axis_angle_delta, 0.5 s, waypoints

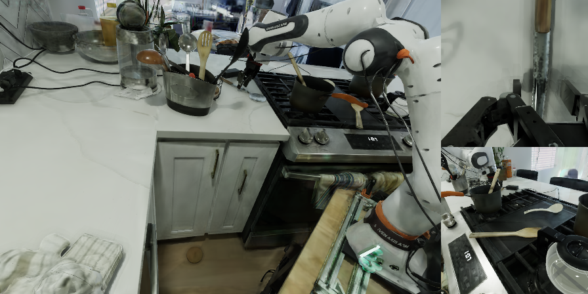R 751 -268 26, 26 0 -97, -2 -100 -1, 45. Camera 221 625 449, 43 -65 -63, -75 -64 15

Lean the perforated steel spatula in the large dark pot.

position: 0.0 -0.1 -2.0; rotation: -0.26 -0.91 -0.31 1.2
